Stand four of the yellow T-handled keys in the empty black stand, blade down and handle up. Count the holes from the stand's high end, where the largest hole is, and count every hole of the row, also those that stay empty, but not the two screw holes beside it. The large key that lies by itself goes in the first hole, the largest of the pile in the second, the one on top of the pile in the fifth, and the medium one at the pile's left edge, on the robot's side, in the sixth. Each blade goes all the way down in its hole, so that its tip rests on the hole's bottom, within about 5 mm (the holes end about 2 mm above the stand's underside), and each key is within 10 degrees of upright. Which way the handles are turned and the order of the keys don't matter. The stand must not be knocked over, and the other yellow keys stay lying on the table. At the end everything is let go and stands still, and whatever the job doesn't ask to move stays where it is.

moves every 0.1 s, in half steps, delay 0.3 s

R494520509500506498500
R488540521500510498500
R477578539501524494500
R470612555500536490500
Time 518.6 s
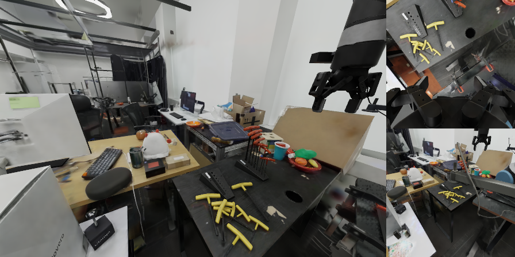C521 R598522336499600497600501497085

R461644571501554485500
R454666583500568482500
R452672587501580477500
R452672587501588475500
R456664583501592473493
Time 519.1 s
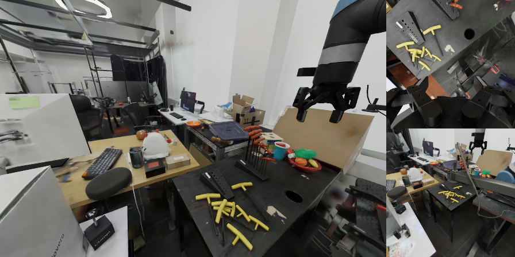C521 R595533343502600498599497483085

R457654578501594473493
R460644573501596473488
R461634569503596473488
R463628567503596473484
R464622564503596473488
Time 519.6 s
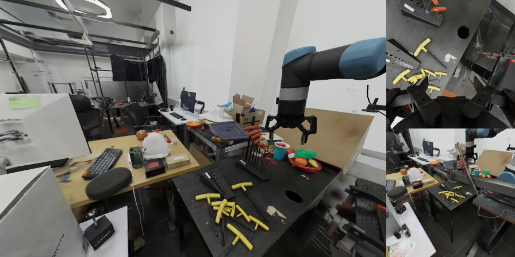C521 R587558356513599495580486442083

R466616562503596473484
R467612558503596473487
R468606555501596473483
R470604553500596471487
R472600551500596471483
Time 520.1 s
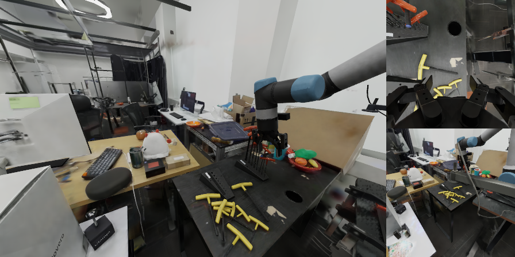C521 R581578367522596486535479409066

R471598549500598471487
R473596546501598473483
R475594546501598473487
R476592544501598473484
R476592542501596473488
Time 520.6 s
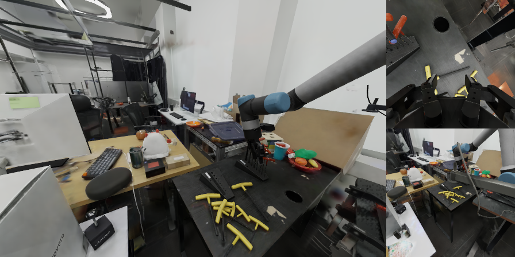C521 R577591375526594476488478403052

R477590537501596473486
R477590535501596473489
R480590533500598471490
R480590531500598471493
R484588524501592473495
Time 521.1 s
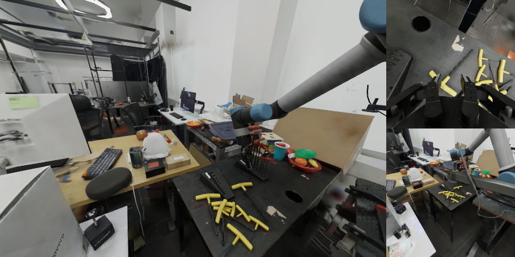C521 R573604382523591464440484422036

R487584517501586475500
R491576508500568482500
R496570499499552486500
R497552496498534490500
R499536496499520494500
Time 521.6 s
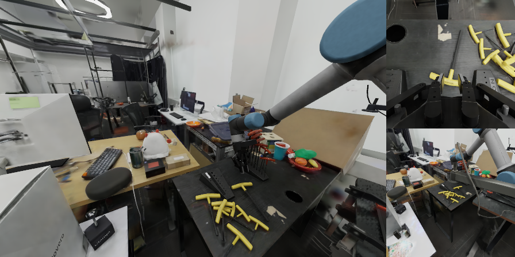C521 R570617386515588456409495459027

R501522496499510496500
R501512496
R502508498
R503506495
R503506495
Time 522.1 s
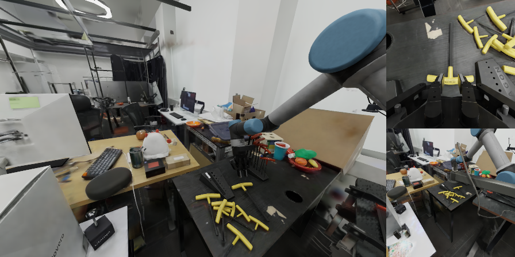C521 R569623386511588454403500476027

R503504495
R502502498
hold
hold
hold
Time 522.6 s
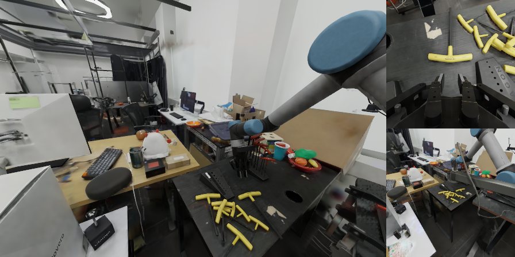C521 R569624386511588454403500477027

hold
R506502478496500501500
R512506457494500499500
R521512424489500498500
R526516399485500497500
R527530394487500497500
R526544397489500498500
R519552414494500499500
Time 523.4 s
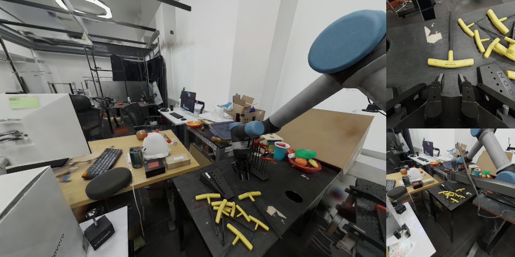C521 R571626381512586451403500477027

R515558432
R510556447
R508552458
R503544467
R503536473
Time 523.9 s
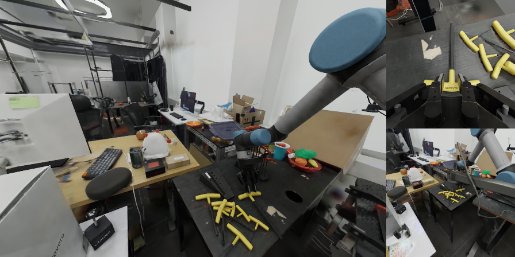C521 R575633367513583446403500477027

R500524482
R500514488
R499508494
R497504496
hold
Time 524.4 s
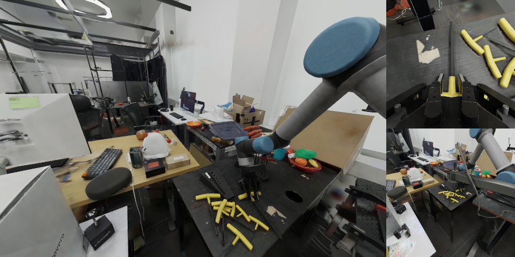C521 R576639362513583446403500477027

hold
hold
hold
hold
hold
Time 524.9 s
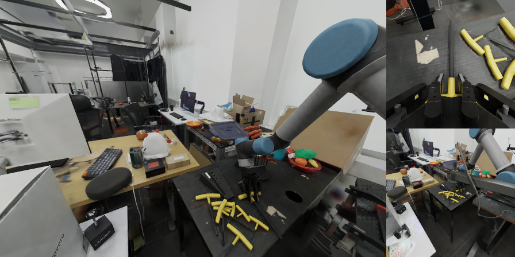C521 R576640362513583446403500477027

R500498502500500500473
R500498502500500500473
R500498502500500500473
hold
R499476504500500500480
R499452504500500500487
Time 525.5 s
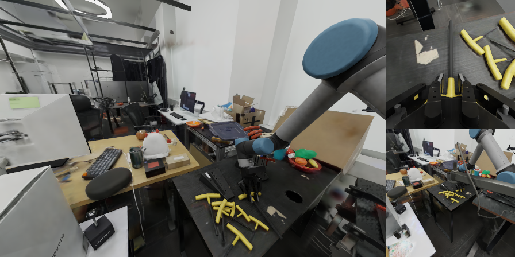C521 R576640361513583446403500477020

R484410520513498505487
R470374535527496511487
R445348558548492517490
R424332579564490524490
R403332597577486529490
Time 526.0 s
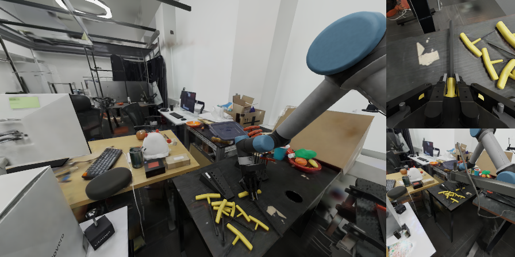C521 R575633363512584448403500477013

R390332610586486531490
R379344618591484535490
R374352622593484536490
R371368620595484536490
R373380616597484535490
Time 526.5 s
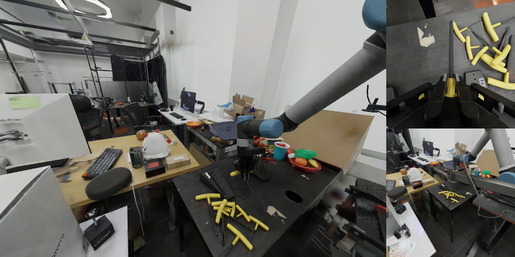C521 R562610376502598482405497470013

R378400611597484535490
R380416604597484537490
R392442593591486535490
R401464584586486533490
R421488573562490524490
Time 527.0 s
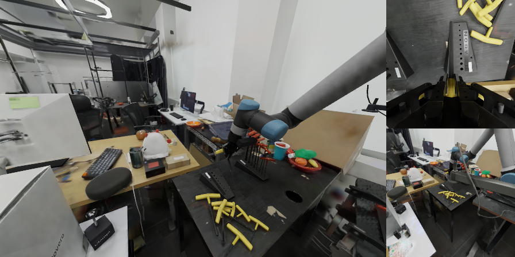C521 R545594393485595526408496461013

R438508566542494516490
R459512547524496509490
R476512531511498504490
R487508517506498501490
R493504507
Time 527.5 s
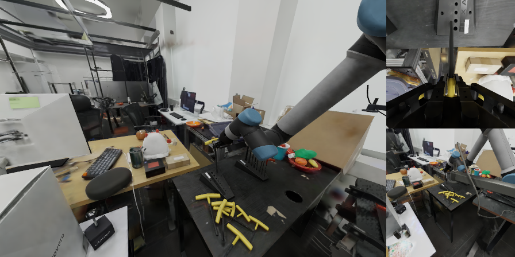C521 R531589406470576558411499454013

R496502503
hold
hold
hold
hold
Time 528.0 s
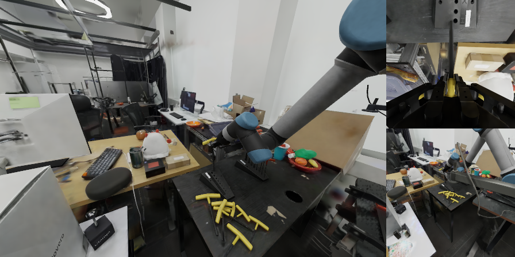C521 R529590409468573560411500454013

hold
R491502496
R484504491
R482506489
R483508489
R488508492
R493508495
R496508499
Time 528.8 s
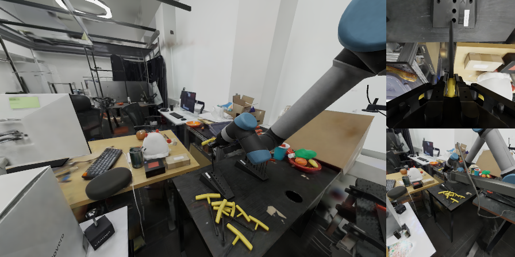C521 R527590408468573561412501453013

R498508500
R500508500
R500508500
R500506500
R500506500
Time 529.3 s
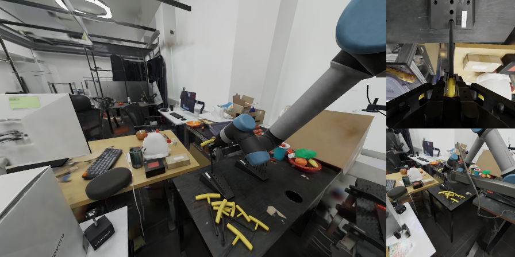C521 R526592407468573561412501453013

R500504500
R500504502
R498502502
hold
R499500504
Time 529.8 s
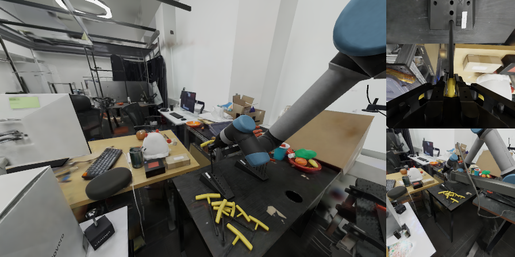C521 R526593408468573561412501453013

R499500504
R497500507
R497502507
R499502504
R499504504
R500506502
R500508502
R502506502
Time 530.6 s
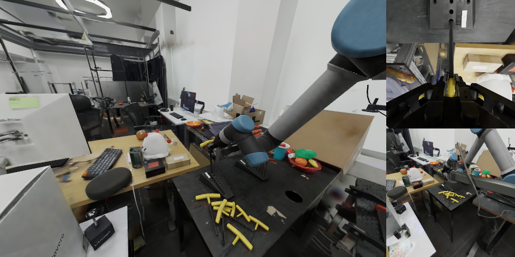C521 R525593408468573561412501453013

R502504502
R502502502
R502502502
hold
R505502495503500504490
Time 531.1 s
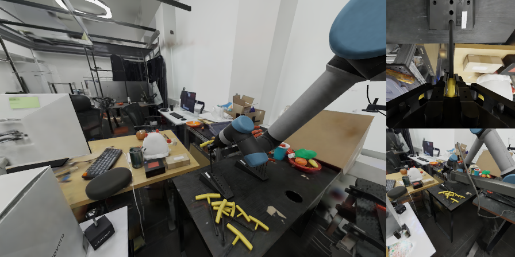C521 R525594408468573561412501453013

R506502491505500505490
R512500481512500508490
R515500472517500511490
R519502465523500512490
R523502461526500515490
R521506461525500513490
R519510463523500514490
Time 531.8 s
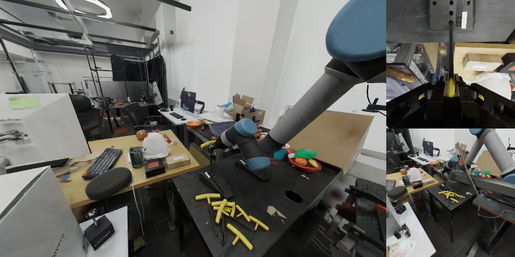C521 R526594407466569564412500453013

R512522471516500509490
R508534480511500506490
R505544487507500503490
R502550491
R501544494
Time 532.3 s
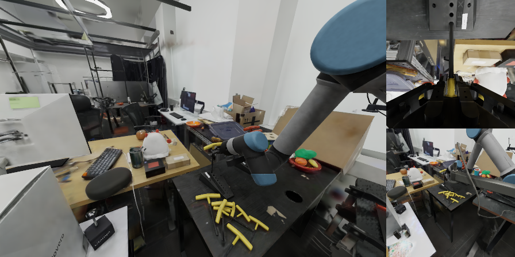C521 R529595402462558572411499454013

R499534496
R499522496
R500512498
R500506498
hold
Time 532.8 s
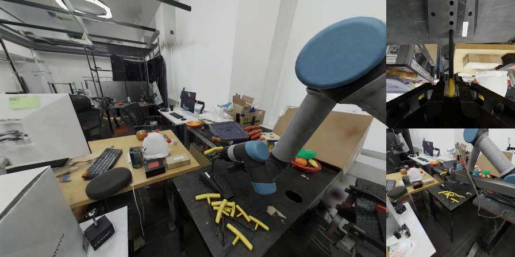C521 R530601401461556573411499454013

hold
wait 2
R498500498500500498514
R498500498500500500514
R498500498500500500514
R500500498498500500514
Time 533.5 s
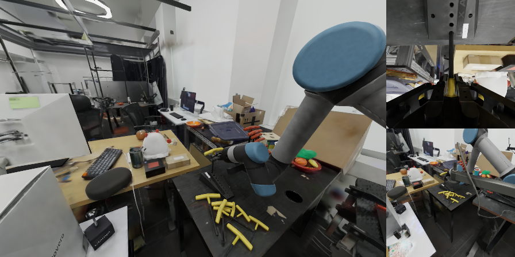C521 R530602401461556573411499454013

R500500500498500500514
hold
hold
hold
R500496502
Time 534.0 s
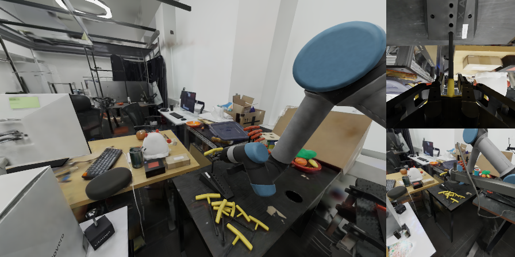C521 R529603401461557573412500453027

R500496502
R500496502
hold
R509486484
R518474468
R524466440489504496500
R528462417478506492500
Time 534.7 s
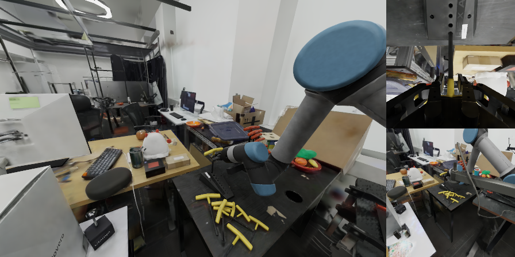C521 R529602401461557572411499453027

R515480411456512486500
R503500414437516480500
R488522423424520477500
R477536429415522472500
R468548435412522471500
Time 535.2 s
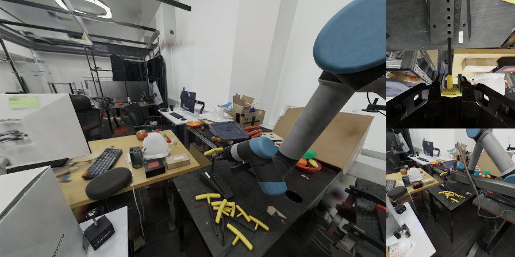C521 R532598392465564568410497456027

R463552438410522471500
R457556437410522471500
R453556438409524472500
R452560432409524472495
R451564428409524472495
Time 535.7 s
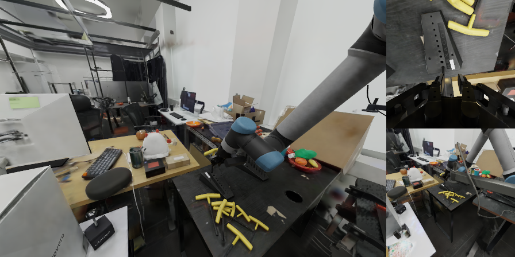C521 R529604383481591537405493468027

R454570424413522473495
R458574423419520474490
R470576431437516480500
R477576439454512485500
R487558458472506491500
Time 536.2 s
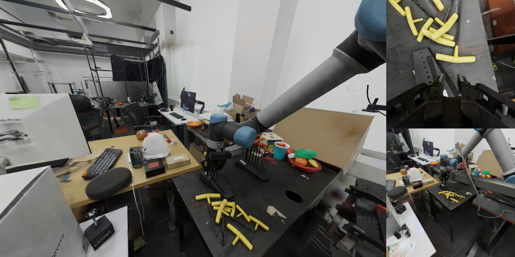C521 R521614372498599488401496484022

R492542471485504495504
R496528482493500497505
R498518488496500499505
R498514492498500498505
R497510495
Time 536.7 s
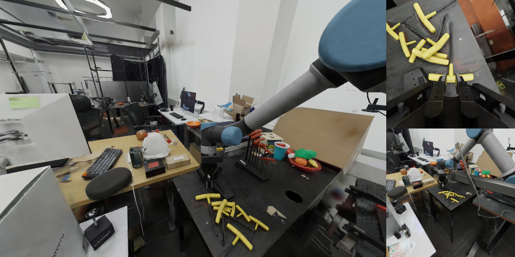C521 R519621366502595470401499490017

R497510496
R497506496
R500504498
hold
hold
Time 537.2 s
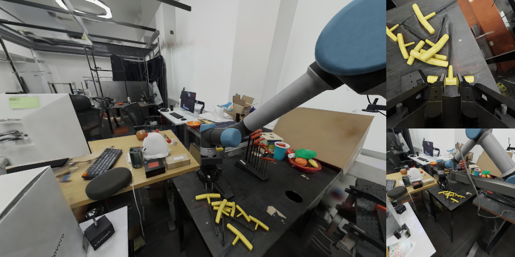C521 R519623365503595468401500490022

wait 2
R501516496
R500534488
R500554482
R501570475
R501572473
R503570475
